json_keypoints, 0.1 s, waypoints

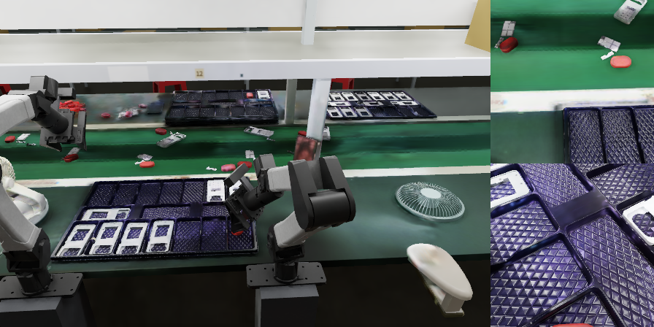R 181 -202 26, 37 63 -68, 86 -51 0, 62. L 338 302 217, 74 -3 -67, -3 -100 1, 73. Camera -635 -169 677, 88 -5 -48, -6 -100 0
{"right": {"points": [136.8, -277.4, 107.5, 146.1, -181.0, 25.6, 216.8, -222.5, 25.9]}, "left": {"points": [248.8, 305.5, 297.5, 336.2, 255.8, 217.3, 338.9, 348.8, 216.5]}}

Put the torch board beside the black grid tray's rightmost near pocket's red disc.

{"right": {"points": [137.0, -278.6, 106.8, 145.6, -181.7, 25.3, 217.1, -223.2, 25.4]}, "left": {"points": [248.7, 305.5, 297.1, 336.0, 255.8, 216.6, 338.6, 348.8, 215.8]}}
